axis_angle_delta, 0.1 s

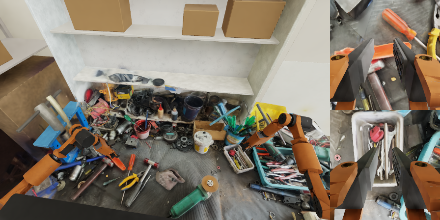R 611 -385 142, 19 8 -98, 36 -93 0, 20. L 485 349 132, 27 -19 -94, -73 -68 -8, 27. Base. Head 8 44. Camera 55 10 927, 71 10 -69, 14 -99 0

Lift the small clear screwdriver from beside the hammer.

right position: 0.0 0.0 0.0; rotation: 0.07 -0.99 -0.08 0.1; gripper: 2.1
left position: -4.8 1.8 -0.9; rotation: 0.56 0.71 -0.43 11.2; gripper: 2.8
base: 0.0 0.0 0.0
head: 0.0 -0.1
